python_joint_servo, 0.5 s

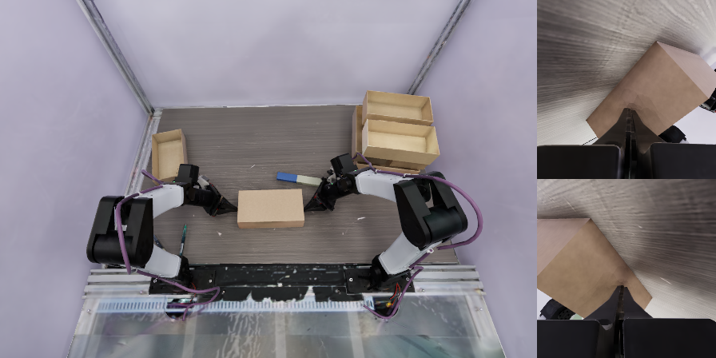R joints 18 97 45 -21 -35 53, 237 -100 29, 6 62 -78, -47 -67 -57, 0. L joints -5 88 35 -19 38 -54, 236 156 36, 20 -64 -74, 61 -51 60, 0. Camera -113 16 856, 49 2 -87, 0 -100 -3
right.servo_j([0.308, 1.684, 0.780, -0.360, -0.603, 0.925])
right.gripper.move(0.000)
left.servo_j([-0.081, 1.534, 0.614, -0.327, 0.669, -0.939])
left.gripper.move(0.000)

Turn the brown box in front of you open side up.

right.servo_j([0.363, 1.627, 0.835, -0.436, -0.592, 0.973])
left.servo_j([-0.144, 1.440, 0.613, -0.385, 0.640, -1.013])
